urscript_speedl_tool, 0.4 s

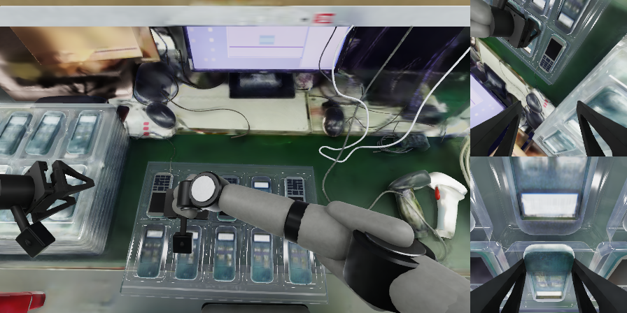R -117 682 220, 0 98 18, -100 -1 4, 52. L -315 498 195, 48 82 32, -75 57 -34, 65. Camera 700, -1 88 48, 100 1 0

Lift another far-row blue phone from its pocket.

speedl(in_tool([-0.013, -0.018, -0.103, -0.49, 0.14, 0.18]), a=5) # right
rq_move(137) # right
speedl(in_tool([0.014, -0.027, 0.025, 0.02, 0.00, -0.01]), a=5) # left
rq_move(67) # left
